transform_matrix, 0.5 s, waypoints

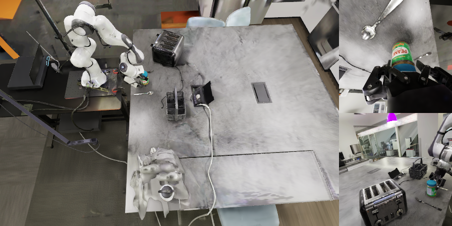R 409 -28 84, 33 38 -87, -75 66 0, 88. Camera 551 -1101 1447, 4 45 -89, 100 -9 0
matrix: -0.570 -0.754 0.328 0.409 -0.653 0.657 0.377 -0.028 -0.499 0.001 -0.866 0.084; gripper: 0.088

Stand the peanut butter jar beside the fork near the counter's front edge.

matrix: -0.569 -0.754 0.328 0.388 -0.652 0.657 0.378 -0.051 -0.501 0.001 -0.865 0.146
